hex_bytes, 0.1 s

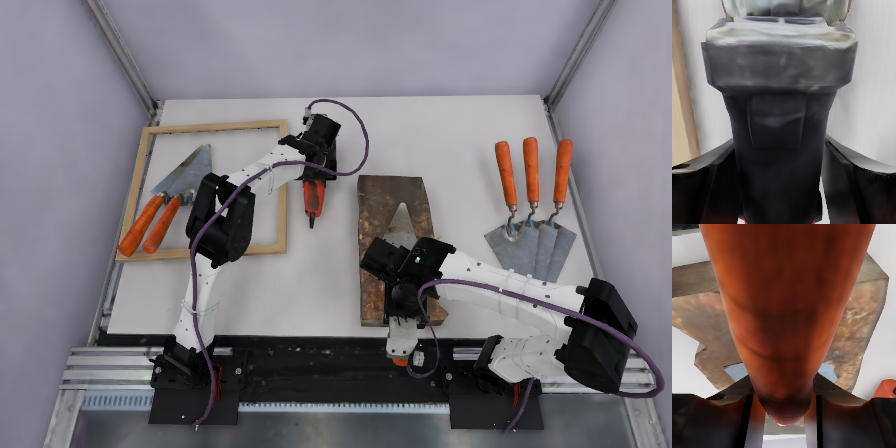R 105 861 288, -6 100 0, -99 -6 10, 25. L -83 936 642, -3 81 58, 100 3 1, 56. Camera 964, -3 88 47, 100 3 0

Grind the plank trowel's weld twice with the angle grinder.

800800800800800800FFF7D27F88188047D680DD51
